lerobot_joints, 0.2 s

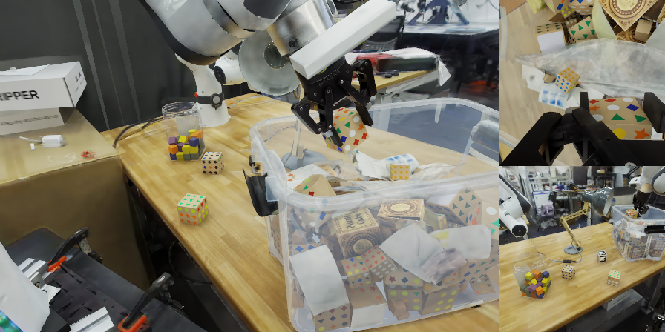R joints -15 4 -21 -138 -36 164 -53, 479 -345 286, 24 -40 -88, -70 56 -44, 57. Camera -10 -472 490, 72 51 -48, 54 -84 -7
{"j1.pos": -14.5, "j2.pos": 3.6, "j3.pos": -21.5, "j4.pos": -137.6, "j5.pos": -36.4, "j6.pos": 164.0, "j7.pos": -52.9, "grip.pos": 64}

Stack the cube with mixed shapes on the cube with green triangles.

{"j1.pos": -13.9, "j2.pos": -11.2, "j3.pos": -20.3, "j4.pos": -142.9, "j5.pos": -31.2, "j6.pos": 151.3, "j7.pos": -57.3, "grip.pos": 19}
